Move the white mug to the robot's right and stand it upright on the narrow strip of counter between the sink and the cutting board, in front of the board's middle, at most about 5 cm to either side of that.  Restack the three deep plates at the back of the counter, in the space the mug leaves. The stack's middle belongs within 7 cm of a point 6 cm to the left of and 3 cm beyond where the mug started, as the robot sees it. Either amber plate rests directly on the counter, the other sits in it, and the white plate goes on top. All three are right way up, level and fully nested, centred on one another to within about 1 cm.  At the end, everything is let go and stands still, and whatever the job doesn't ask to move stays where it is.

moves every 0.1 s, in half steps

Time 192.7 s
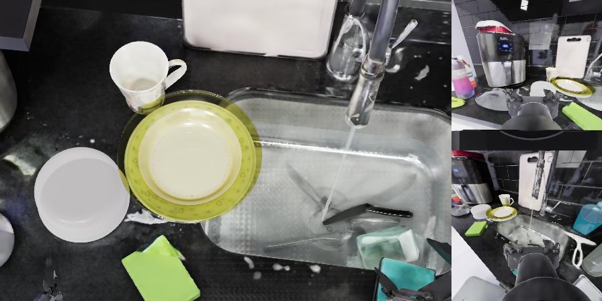C566 R562766325463563569588499547090e640678209 L424760326495528596600501505089e437756169

R476494515500500498495
R453490529500498496495
R411480544500494496490
R393478557501494494492
R374472563501490494488
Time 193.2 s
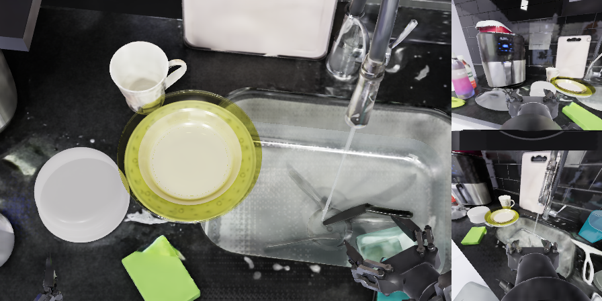C566 R548763335467565568589497546078e638676232 L424760326495528596600501505089e437756169

R374472565501488494491
R376470567503490492488
R378470567503492492491
R374472565503490492488
R376470567503490492491
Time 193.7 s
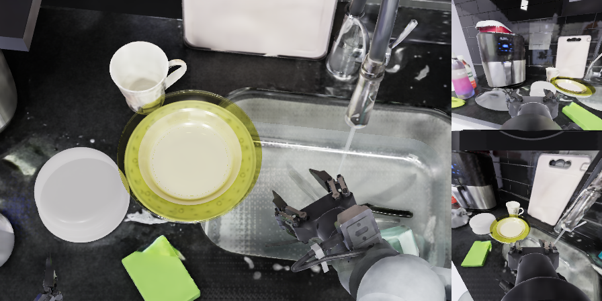C566 R521757352468567567586491550061e621668270 L424760326495528596600501505089e437756169

R376472565503492492488
R380474565503494492491
R380480563501494492489
R380484565501494494493
R380490565501494494493
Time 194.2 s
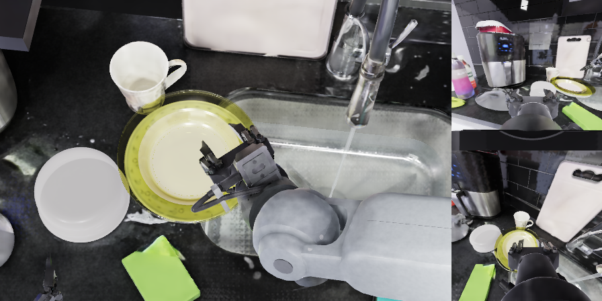C566 R494753369470569566584486553046e594664292 L424760326495528596600501505089e437756169

R380498563501494494500
R381506561501494494500
R383514561501496494500
R391518554
R400518547500496496500
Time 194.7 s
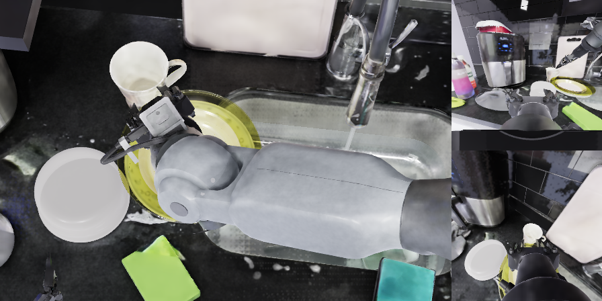C566 R467755385471570565581481555043e567666302 L424760326495528596600501505089e437756169

R424516536
R443510528
R468506513
R488502503
hold
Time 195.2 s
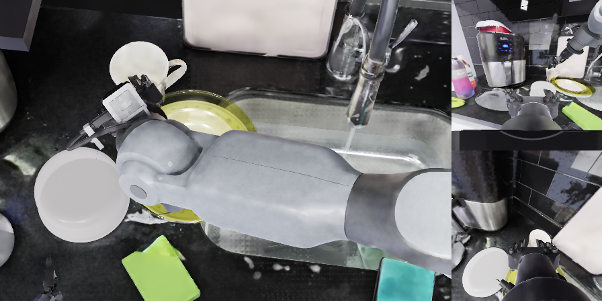C566 R458757389471570565581481556043e555670304 L424760326495528596600501505089e437756169

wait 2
R492514515
R489528531
R488540537
R486546539
R487538531
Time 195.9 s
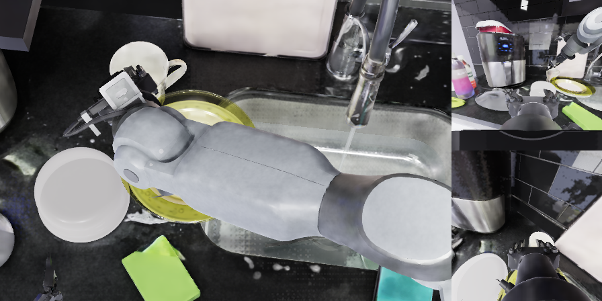C566 R455764398471570565581481556043e549674304 L424760326495528596600501505089e437756169

R489530523
R495516511500500498460
R500508502500500498460
R500502498500500498469
R500502498500500498489
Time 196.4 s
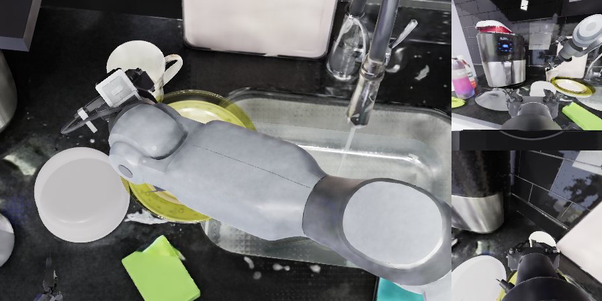C566 R454766400472570565580480556008e545677303 L424760326495528596600501505089e437756169

R500502500500500500492
R500502500500500500492
R500502500500500500492
R502474500
R502446500
R511416507
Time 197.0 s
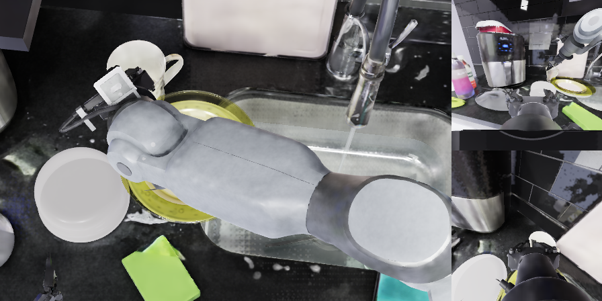C566 R455762398472572564580480557008e547674303 L424760326495528596600501505089e437756169

R520398516
R526414519
R524430517
R513462508
R501478506
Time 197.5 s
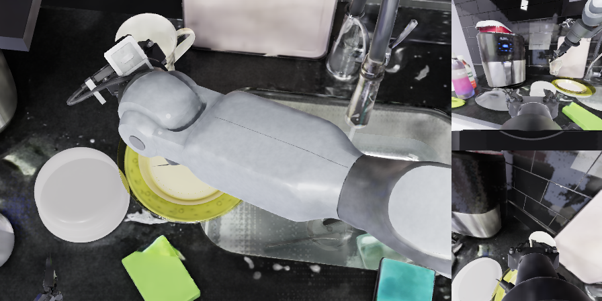C566 R460749401472571565580480556008e553666303 L424760326495528596600501505089e437756169

R498488504
R496488502
R496488502
R498488504
R498490504
R500494502
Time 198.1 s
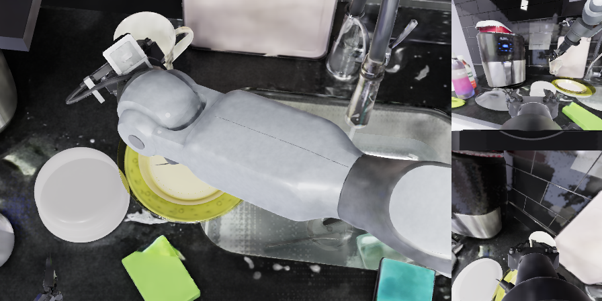C566 R459748401472571565580480556008e553666303 L424760326495528596600501505089e437756169

hold
hold
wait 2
R529502511500504500492
R560504521500510500492
R595504535500516500492
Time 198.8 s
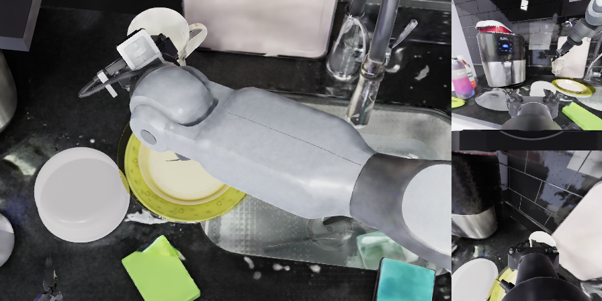C566 R467747403475570566583480553008e557666303 L424760326495528596600501505089e437756169

R610506538500518500492
R618508539500520500492
R618510539500522500492e541488494
R607516534500518500492e531490493
R599520533500516498492
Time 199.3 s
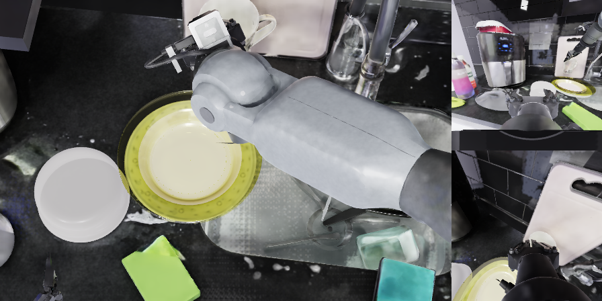C566 R493749412485570570590481539008e567665302 L424760326495528596600501505089e437756169

R570542524500512498492
R543566513500508498492
R516582498
R505582494
R500558496
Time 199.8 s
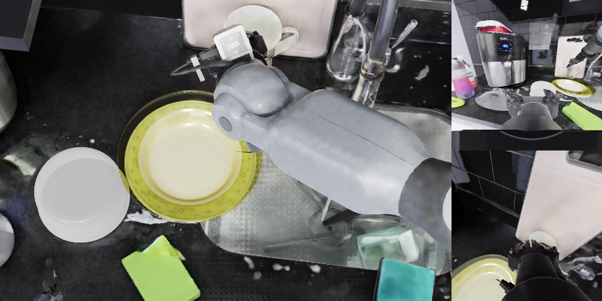C566 R501763415489570571592480534008e567671303 L424760326495528596600501505089e437756169

R500540496
R500518500498500500532
R500510498498498500532
R500508498498498500525
R502508496500500500508
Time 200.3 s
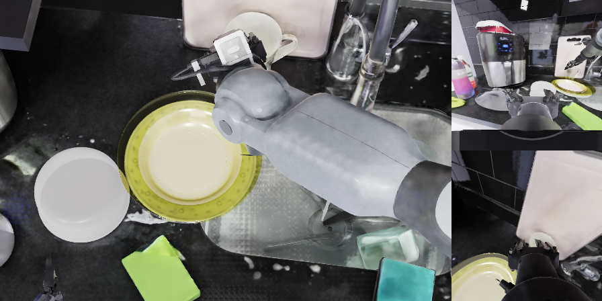C566 R500765415488570571592481534038e567673303 L424760326495528596600501505089e437756169

R502508496
R503510494
R502510496
R502508496
R500506498
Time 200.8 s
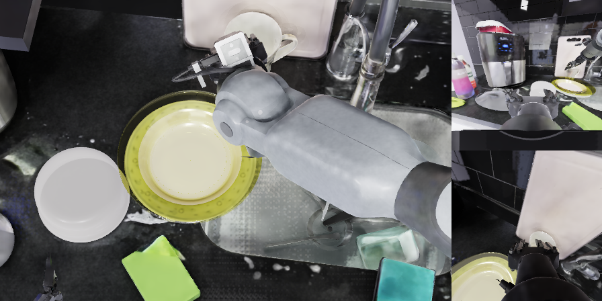C566 R501766415489570570592480534039e567673303 L424760326495528596600501505089e437756169

hold
hold
hold
hold
R502474486
R505448472
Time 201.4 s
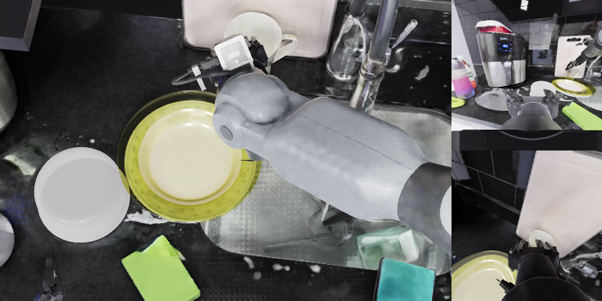C566 R501764413489570570592480534039e569672302 L424760326495528596600501505089e437756169

R504428462502496498500
R507422456504494496500
R506456442515480488500
R510488431525466479500
R517522415525462475495
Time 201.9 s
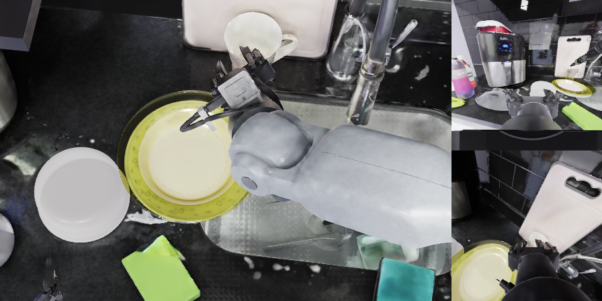C566 R502754400484561577581464546038e581663298 L424760326495528596600501505089e437756169

R519520418527462475495
R517520415527462473494
R517520415527462473500
R517522417527460475495
R519522420525462475500
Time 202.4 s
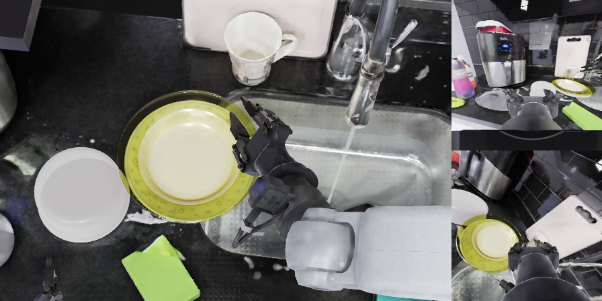C566 R505757380466545583549433556031e591661294 L424760326495528596600501505089e437756169

R521522420525464473495
R517518419527462473500
R519522420527462473495e524502487
R519522422527464473500e521502488
R521522424527464475495
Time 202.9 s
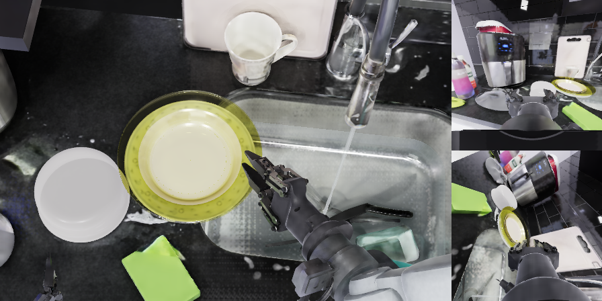C566 R507760360446533578511412545024e596661291 L424760326495528596600501505089e437756169

R519524422527462473500
R521540440527464473500
R517554456527466475500
R517562478523472478500
R513562489516478484500
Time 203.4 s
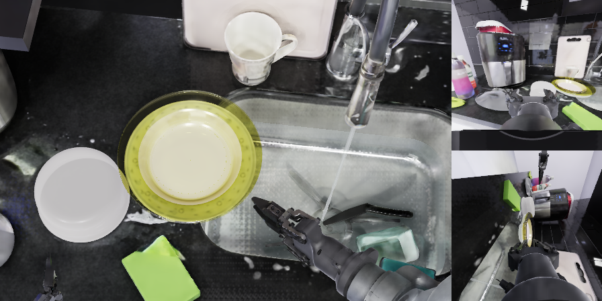C566 R510770349431528566482404522022e593664294 L424760326495528596600501505089e437756169

R506536499507488491500
R502514498
hold
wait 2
R486504515
R473510529
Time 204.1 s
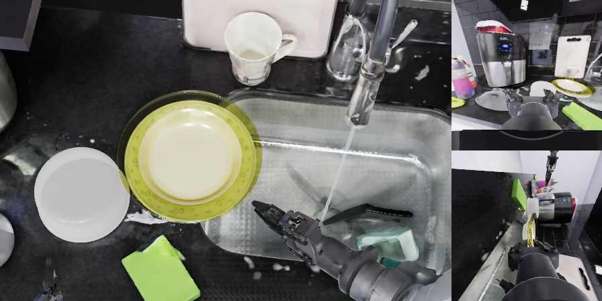C566 R509774350429530564478405520022e590666295 L424760326495528596600501505089e437756169

R460512538
R456514537
R463512528
R472508521
R485504510500500500478
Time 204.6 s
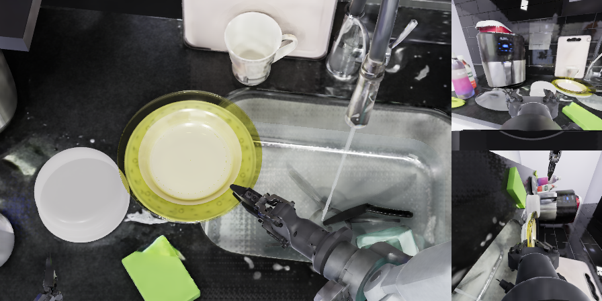C566 R501776357429530564478404520017e584670298 L424760326495528596600501505089e437756169

R493500505502502500478
R498500502500502500488
R498500502500500502493
R500500502500500502493
R500500502500500500493
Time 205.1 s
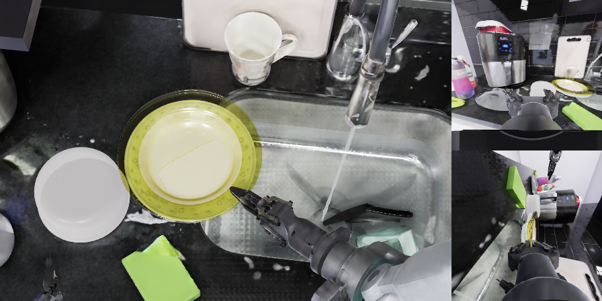C566 R501777357429529564479404520008e584670298 L424760326495528596600501505089e437756169

R500472502
R498446502
R488424515
R472408535506500505493
R467414541506500505493
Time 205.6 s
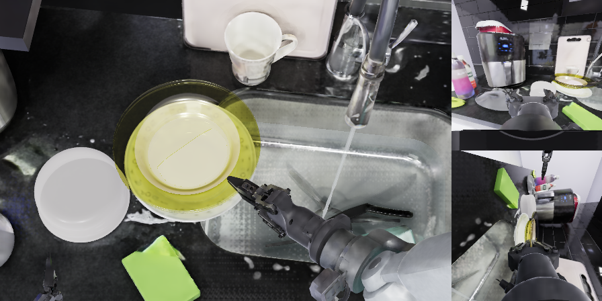C566 R499767359430532564476405522008e585661297 L424760326495528596600501505089e437756169

R468428537506500505493e505466492
R477452522506500505493e507484495
R487466513506500505493
R493480507
R493480507
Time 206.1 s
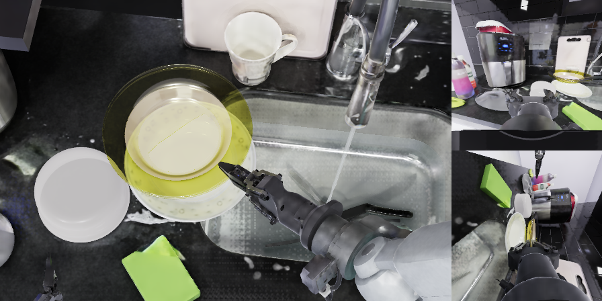C566 R496762362430532564477405522008e586657296 L424760326495528596600501505089e437756169

R493480509
R493480509
R495480508
R497486506
R498494504
hold
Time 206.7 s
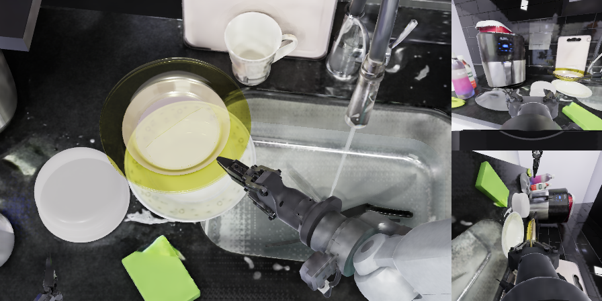C566 R496759363430530565478405520008e585657296 L424760326495528596600501505089e437756169

hold
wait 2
R480502518498502500493
R460502538498504500493
R435498559498506498493
R420500568498506498493
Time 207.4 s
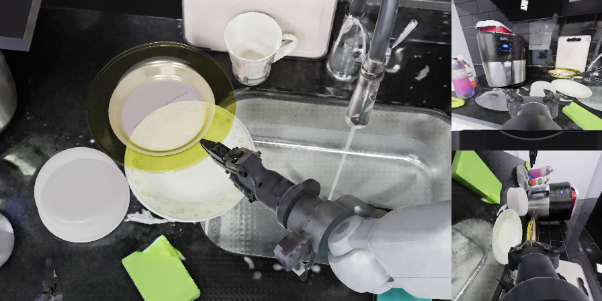C566 R488760372433531567478405523008e579659298 L424760326495528596600501505089e437756169

R413500573498506498493
R413500573498508496493
R415500573498508496493
R411498573498506498493
R420508566498506498493
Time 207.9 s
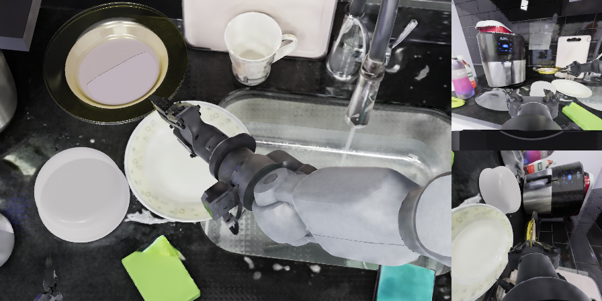C566 R468760391439535571478406527008e562664303 L424760326495528596600501505089e437756169

R429516559498506498493
R454542537e461560506
R474560519e477570504
R495574508
R504572502
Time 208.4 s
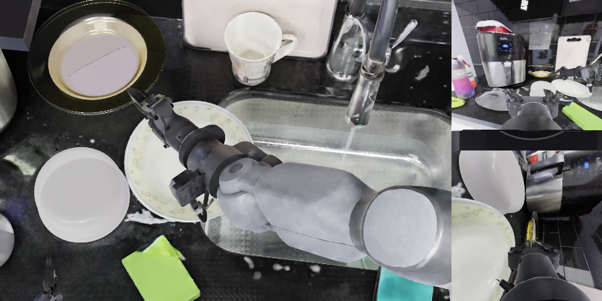C566 R460771398441536572478407528008e553677304 L424760326495528596600501505089e437756169

R500546500
R500528500
R500508504500502498514e510518499
R500496504500502498507e516510500
R506502503489502491509
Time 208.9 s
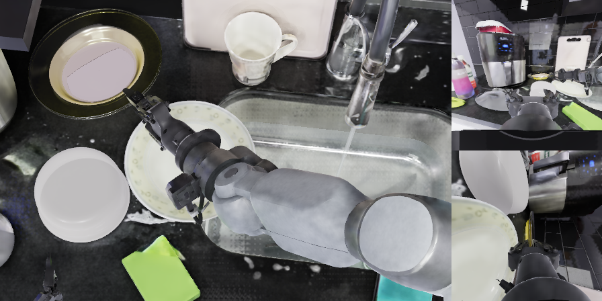C566 R458775398441537572477407529016e553681303 L424760326495528596600501505089e437756169

R511526495476500479500
R508514497474500477507
R507508495474500477505
R509508489475498475506
R509508489473498473500e488468499
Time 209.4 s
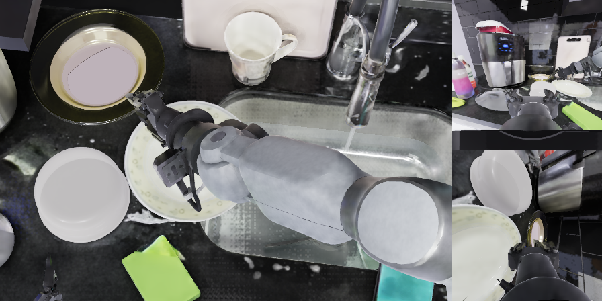C566 R460778397451563560460423549025e551671304 L424760326495528596600501505089e437756169

R508504497484500482500e496486500
R502498502
R509512495
R509516493
R509516493
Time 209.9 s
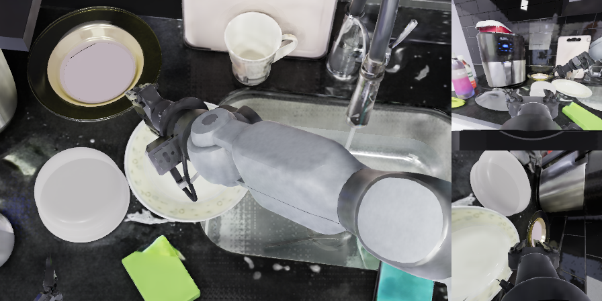C566 R460777397454567558457426552026e550670304 L424760326495528596600501505089e437756169

R509512495
R504510496
R502506498
hold
hold
